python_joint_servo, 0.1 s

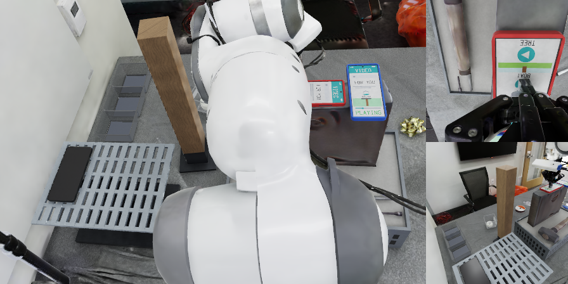R joints 32 11 -29 -100 -10 107 96, 605 0 374, -2 -25 -97, 100 -1 -2, 1. Camera -10 4 1066, 55 21 -81, 13 -98 -16
arm.servo_j([0.559, 0.191, -0.499, -1.737, -0.177, 1.866, 1.672])
arm.gripper.move(0.001)

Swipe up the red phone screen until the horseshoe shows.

arm.servo_j([0.535, 0.163, -0.511, -1.801, -0.173, 1.937, 1.610])
arm.gripper.move(0.000)
